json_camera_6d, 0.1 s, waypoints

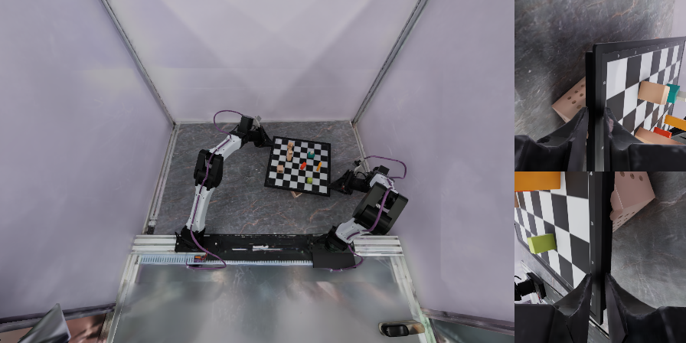R 355 67 969, -62 -18 76, 62 49 62, 12. L 77 -154 1098, 79 -5 61, 57 -31 -76, 12. Camera 982, -3 -49 -87
{"right": {"position": [0.355, 0.067, 0.969], "rotation": [0.481, -0.855, 0.194, 0.618, 0.488, 0.617], "gripper": 0.012}, "left": {"position": [0.077, -0.154, 1.098], "rotation": [-0.230, -0.949, 0.218, 0.568, -0.312, -0.761], "gripper": 0.012}}

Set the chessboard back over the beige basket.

{"right": {"position": [0.344, 0.077, 0.966], "rotation": [0.490, -0.836, 0.247, 0.565, 0.521, 0.640], "gripper": 0.000}, "left": {"position": [0.085, -0.156, 1.103], "rotation": [-0.244, -0.952, 0.186, 0.549, -0.294, -0.782], "gripper": 0.000}}
